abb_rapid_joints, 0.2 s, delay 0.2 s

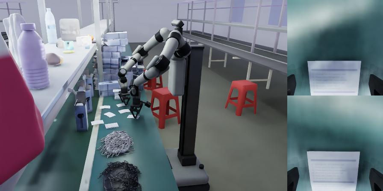R joints -48 32 -72 -79 -76 -50 -40, 433 -117 22, 1 0 -100, -27 96 -1, 78. L joints -50 43 -84 -94 -78 -44 -37, 357 137 22, -1 0 -100, 37 93 -1, 78. Torso joints 640. Base. Camera 514 1666 733, -13 -93 -34, -99 14 0
T_ROB_R: MoveAbsJ [-47.5,31.6,-72.2,-78.6,-76.1,-50.3,-39.7], vmax, fine, tool0;
T_ROB_R: g_MoveTo 77.7;
T_ROB_L: MoveAbsJ [-50.2,42.9,-83.5,-94.1,-78.2,-44.1,-37.0], vmax, fine, tool0;
T_ROB_L: g_MoveTo 77.6;
Set_torso [640.0];
Set_base [0.0,0.0,0.0];

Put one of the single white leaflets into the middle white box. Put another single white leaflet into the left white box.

T_ROB_R: MoveAbsJ [-46.6,30.7,-72.0,-77.2,-77.6,-50.3,-38.7], vmax, fine, tool0;
T_ROB_R: g_MoveTo 77.2;
T_ROB_L: MoveAbsJ [-49.2,42.1,-83.4,-92.9,-79.2,-43.9,-36.4], vmax, fine, tool0;
T_ROB_L: g_MoveTo 78.4;
Set_base [-0.1,0.1,0.0];
